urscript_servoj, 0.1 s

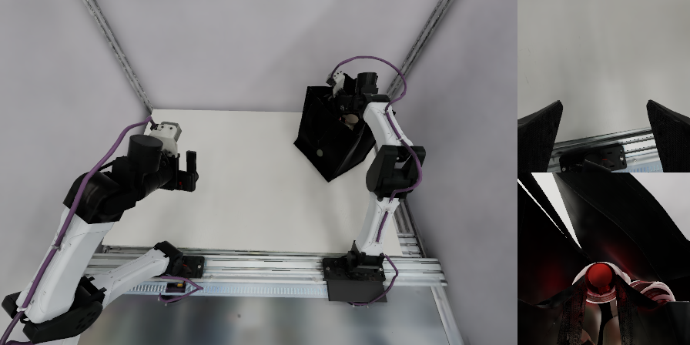R joints -2 123 114 -34 -41 -31, 553 -227 207, 57 64 -52, 74 -68 -1, 29. L joints -31 53 80 -68 -17 -13, 199 235 323, 76 -13 -63, -18 -98 -1, 86. Camera -119 11 855, 51 1 -86, 2 -100 0
servoj([-0.0335, 2.1491, 1.9879, -0.5982, -0.7141, -0.5380]) # right
rq_move(168) # right
servoj([-0.5438, 0.9241, 1.3906, -1.1926, -0.2934, -0.2253]) # left
rq_move(0) # left

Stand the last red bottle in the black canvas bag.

servoj([-0.0332, 2.1516, 2.0011, -0.6128, -0.7223, -0.5315]) # right
rq_move(108) # right
